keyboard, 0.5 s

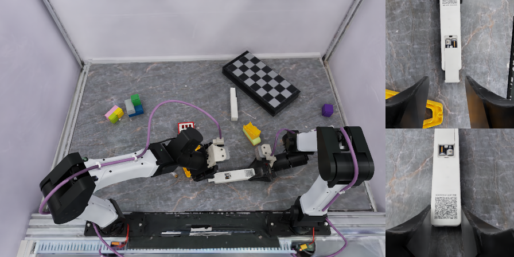R 178 937 342, -92 39 -10, -11 2 99, 36. L 36 861 331, 75 66 8, 9 1 -100, 45. Camera 955, -3 87 49, 100 3 0

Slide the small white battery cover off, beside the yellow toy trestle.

R> f1 w1 x27 L> a1 f1 s1
